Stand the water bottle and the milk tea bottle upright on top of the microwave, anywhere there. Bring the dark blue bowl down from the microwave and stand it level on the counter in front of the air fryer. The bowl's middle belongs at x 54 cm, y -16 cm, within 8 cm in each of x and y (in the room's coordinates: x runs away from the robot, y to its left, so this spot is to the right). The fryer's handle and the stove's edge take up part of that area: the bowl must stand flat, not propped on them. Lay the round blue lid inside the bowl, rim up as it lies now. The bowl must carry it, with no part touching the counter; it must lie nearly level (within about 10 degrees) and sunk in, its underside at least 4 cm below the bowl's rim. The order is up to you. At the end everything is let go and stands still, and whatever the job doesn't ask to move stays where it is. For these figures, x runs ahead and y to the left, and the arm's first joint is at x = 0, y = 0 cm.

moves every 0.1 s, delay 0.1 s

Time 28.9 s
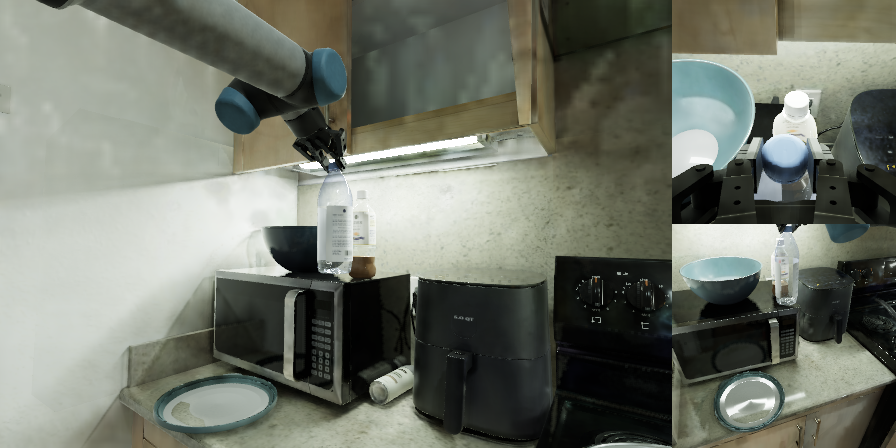C497 R500456454548558565581500441030

R502512512
R501512507
R500510504
R500507502500500501526
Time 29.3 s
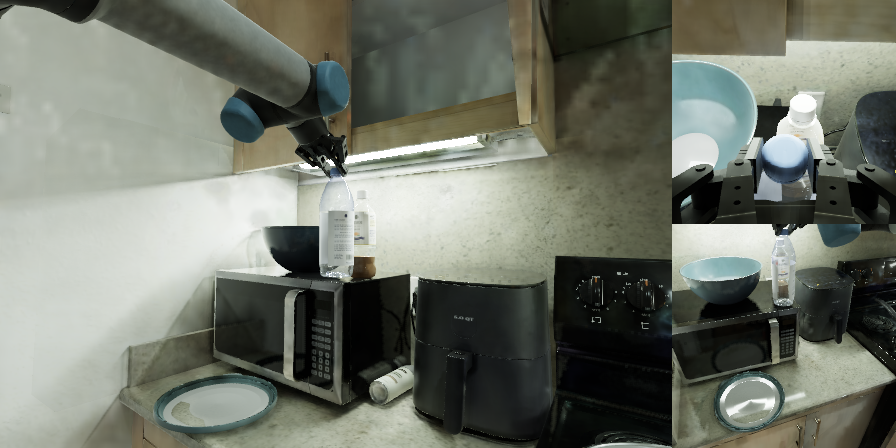C497 R500458457548558565581500441030

R500506502500500501526
R500504502500500500526
R501504501499500500518
R501505501499500500506
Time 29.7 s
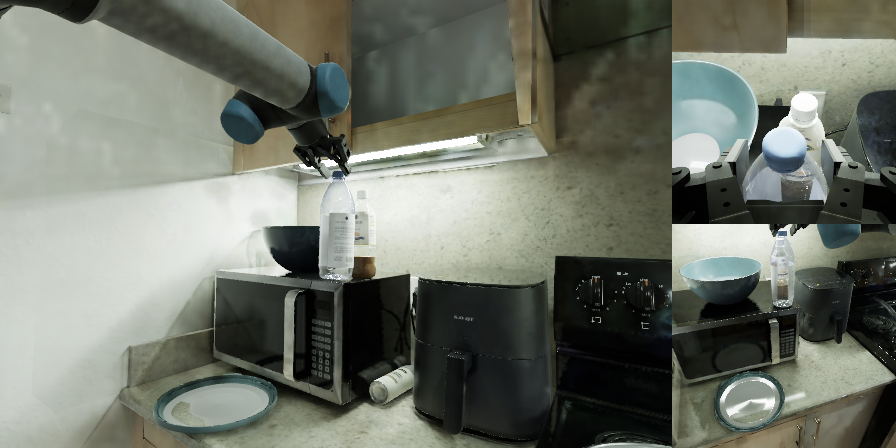C497 R500459457548558566581500441053

R500505501
R500503501
R500502501
hold
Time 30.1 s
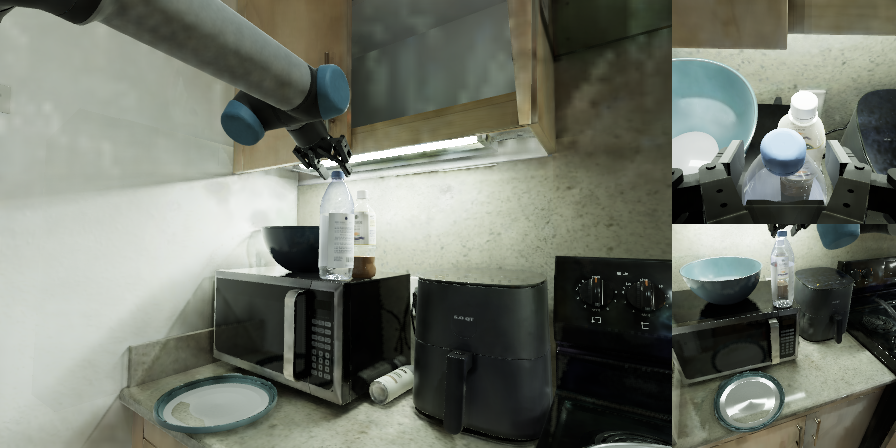C497 R500460458548558565581500441056

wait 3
R497496496
R494493491
R486481480499498500500
R481472472498497499500
